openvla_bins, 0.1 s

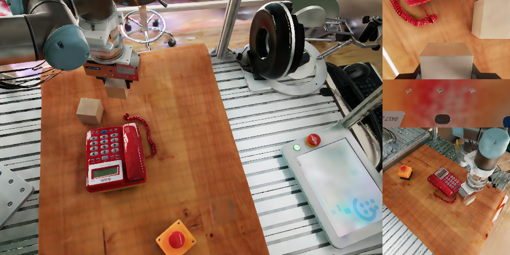R -224 -132 842, -9 45 89, -99 -11 -4, 58. Camera 817, 8 -45 -89

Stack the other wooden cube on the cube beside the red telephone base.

113 136 126 128 128 128 42
